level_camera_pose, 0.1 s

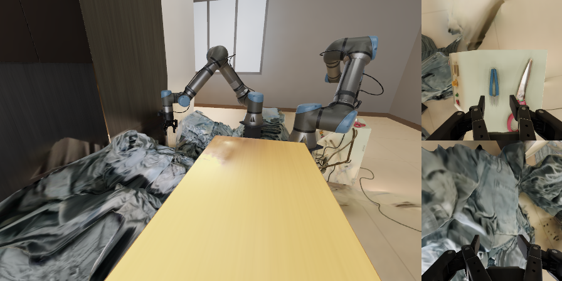R -314 481 1328, 0 100 0, 69 0 72, 72. L 1099 340 1441, 8 100 4, 91 -5 -41, 48. Camera 975, 0 38 93, 100 0 0
R421620582500600500569500572072 L775585610508600504591495459048

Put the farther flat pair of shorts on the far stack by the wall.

R412635587500600500569500572072
